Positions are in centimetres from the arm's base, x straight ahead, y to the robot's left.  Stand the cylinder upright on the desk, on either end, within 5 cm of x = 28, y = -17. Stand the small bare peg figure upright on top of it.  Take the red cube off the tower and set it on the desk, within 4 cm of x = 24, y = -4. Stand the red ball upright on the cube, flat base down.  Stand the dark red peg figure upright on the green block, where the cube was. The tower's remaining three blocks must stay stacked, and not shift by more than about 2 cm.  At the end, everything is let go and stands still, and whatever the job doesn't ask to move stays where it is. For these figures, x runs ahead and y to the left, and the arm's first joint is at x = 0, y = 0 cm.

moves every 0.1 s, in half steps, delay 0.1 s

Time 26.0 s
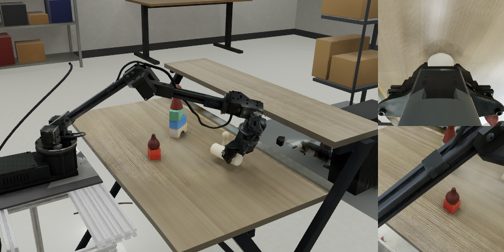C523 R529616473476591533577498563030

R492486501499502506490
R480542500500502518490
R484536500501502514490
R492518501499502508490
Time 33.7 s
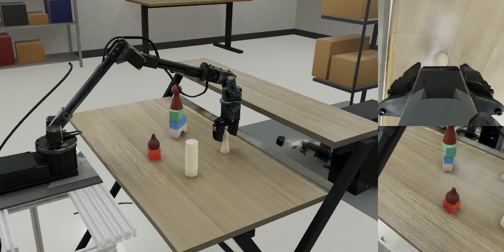C523 R526615495500600500569501572043

R502502500500500500464
R502500500500500498482
R500500500500500500483
R502500500500500500483
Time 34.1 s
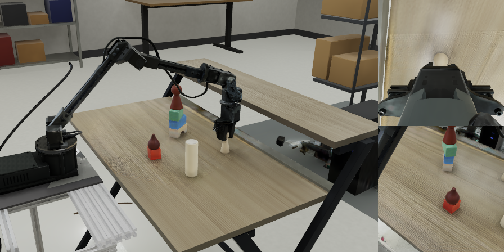C523 R526615495499600500569501572019

R512452499501500490490
R518404498502500484490
R512408499501500488490
R508420499501500488490
R492490495498500504490
R481546492494500518490
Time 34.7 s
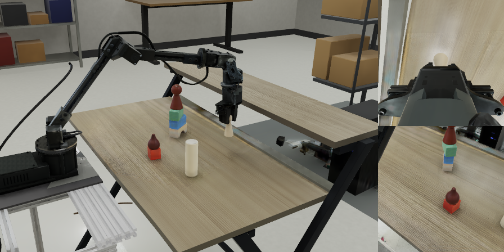C523 R527603495505600501569496572019

R486534495495498512490
R492518495495500508490
R496504496
hold
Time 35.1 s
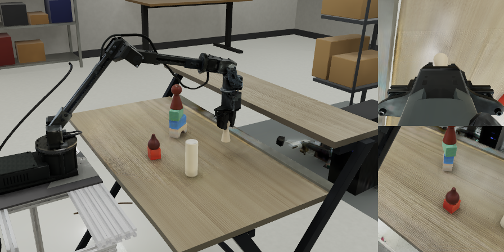C523 R526607495499600500569501572019

hold
hold
R497468472501500492490
R493436443503500486490
R471424421503496488490
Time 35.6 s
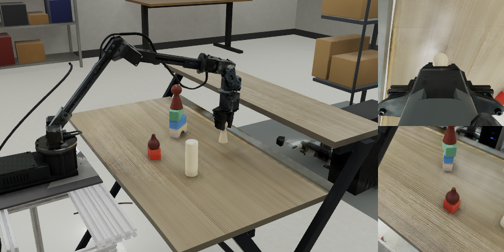C523 R522605494498600500566502575019

R456424409501494490490
R441430398499492494490
R433432399498490496490
R437434402499490494490
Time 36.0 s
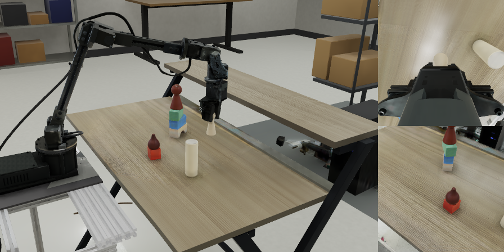C523 R513595480500600501559500581019

R441440404499492492490
R457466424499496492490
R471486443499500492490
R488518479498498500490
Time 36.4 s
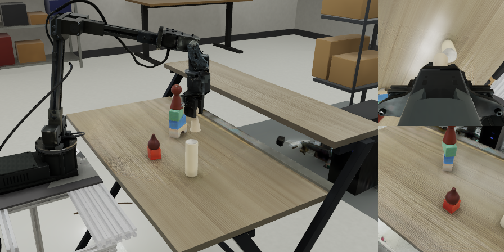C523 R502587465502600501551498586019

R500540504497496508490
R501536508497496506490
R500526498
R500512498
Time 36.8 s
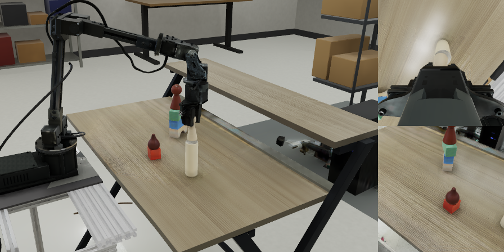C523 R502592464500600501551499586019

R502502498
R500502498
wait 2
R502500496
hold
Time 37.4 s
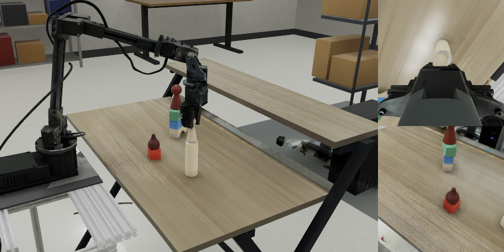C523 R502593464500600500551500586019

R500500498500500500526
R500500498500500500526
R502500498500500500520
hold
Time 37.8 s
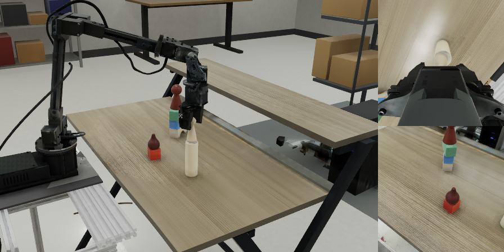C523 R502593464500600500551500586041

hold
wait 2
R502454500501500492508
R506406503500500484508
R502396502499500486500
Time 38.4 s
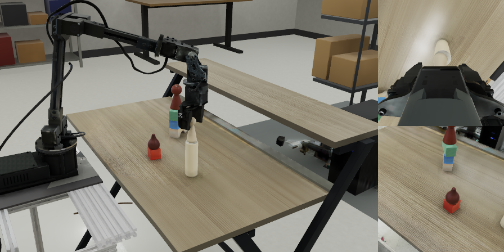C523 R502588464502600500551499586050

R498400500501500490500
R498438502500500502500
R506470505499500508500
R498498504501498512500
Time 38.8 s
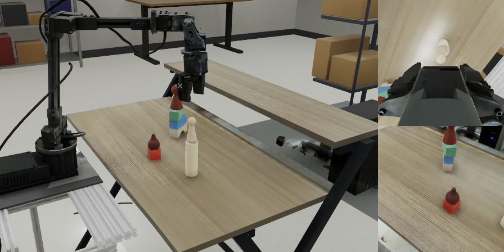C523 R502574464505600500551498586050

R489516505501498512500
R490514503499500508500
R494504503
R496502504
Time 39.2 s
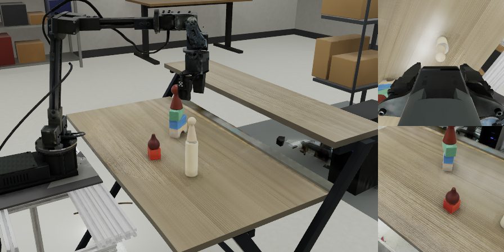C523 R502574464501600500551500586050

R496500504
R496500502
R496500502
hold
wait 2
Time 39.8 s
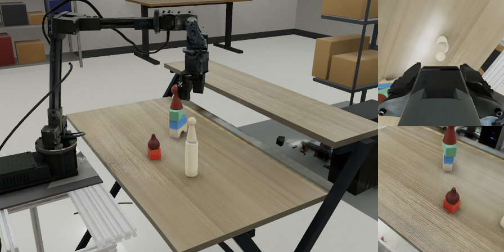C523 R502574464500600500550500586050

hold
hold
hold
hold
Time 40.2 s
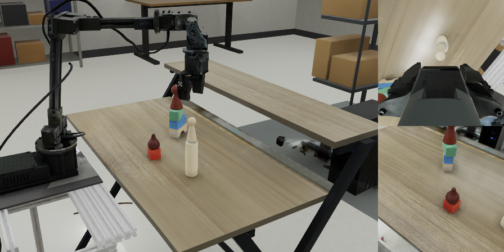C523 R502574464500600500550500586050

hold
hold
hold
hold
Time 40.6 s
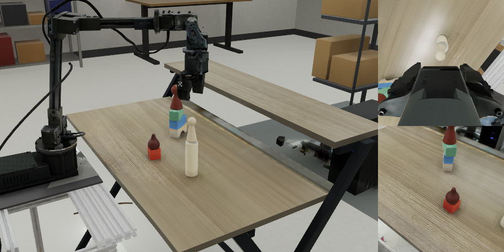C523 R502574464500600500550500586050

hold
hold
hold
hold
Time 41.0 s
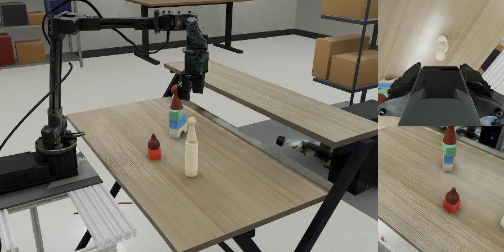C523 R502574464500600500550500586050

done
